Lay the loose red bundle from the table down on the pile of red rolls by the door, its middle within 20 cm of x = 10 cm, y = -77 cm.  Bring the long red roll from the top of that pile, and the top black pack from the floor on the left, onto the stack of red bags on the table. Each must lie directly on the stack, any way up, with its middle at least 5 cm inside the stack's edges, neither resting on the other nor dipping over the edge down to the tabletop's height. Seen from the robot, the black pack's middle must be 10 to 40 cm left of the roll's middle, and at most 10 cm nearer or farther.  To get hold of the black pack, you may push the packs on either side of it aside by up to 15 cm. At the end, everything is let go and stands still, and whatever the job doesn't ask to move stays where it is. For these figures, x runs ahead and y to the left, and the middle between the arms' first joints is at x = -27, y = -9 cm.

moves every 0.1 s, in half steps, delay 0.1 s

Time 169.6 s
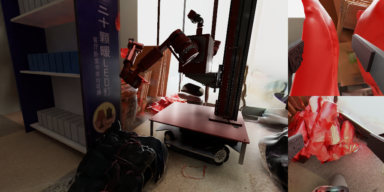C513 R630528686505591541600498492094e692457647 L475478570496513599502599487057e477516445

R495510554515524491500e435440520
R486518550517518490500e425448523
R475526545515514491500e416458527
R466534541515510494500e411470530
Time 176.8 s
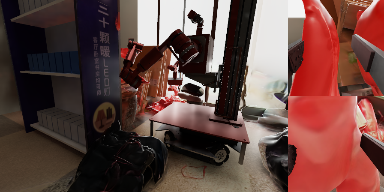C513 R595571661514583554598498479072e620472662 L475478570496513599502599487057e477516445

R464400470500484500490
R455400475501480502490
R451402480501478502490
R446402483500476500490
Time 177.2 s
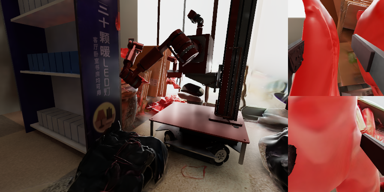C513 R586550656506583555600498493072e619459659 L475478570496513599502599487056e477516445

R442404485500474500490e506424475
R442406488501474502490e511424475
R441406491501472502490
R438406493501472502490
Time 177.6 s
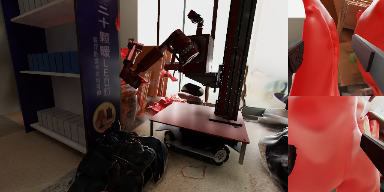C513 R573529653494583555599497515072e621446655 L475478570496513599502599487056e477516445

R436408494498472501490
R436408494498470501490
R434408495501470502490
R433410497501472502490e508466482
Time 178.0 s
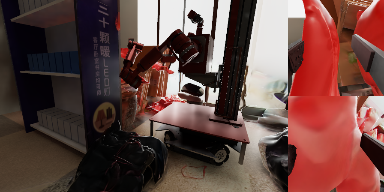C513 R558509651482583552593498537072e624438652 L475478570496513599502599487056e477516445

R433412497500470500490e506470483
R431412497501470502490
R431412497499470503490
R430412500498468501490
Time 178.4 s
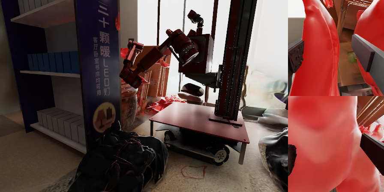C513 R543490651470584546582498558072e624434649 L475478570496513599502599487056e477516445

R461452500498482501490
R493490500
hold
hold
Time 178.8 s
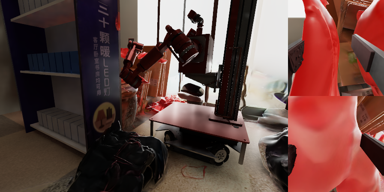C513 R538484651466584543577499564072e623432647 L475478570496513599502599487056e477516445

hold
hold
R485508497500498500490e489502497
R447530489499486498490e466512497
R406560479499474498490e442528497
